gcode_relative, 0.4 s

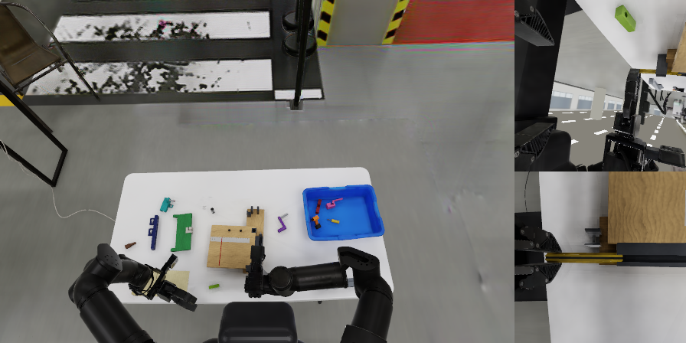R 247 -1 41, -1 -3 -100, -4 -100 3, 16. L 179 208 116, -39 -91 -13, 9 -18 98, 104. Camera 55 -30 1339, 49 2 -87, 1 -100 -2

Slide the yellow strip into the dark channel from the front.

T1 G91 G1 X16.6 Y-0.7 Z-0.4 A0.0 B0.0 C0.0 S0.0
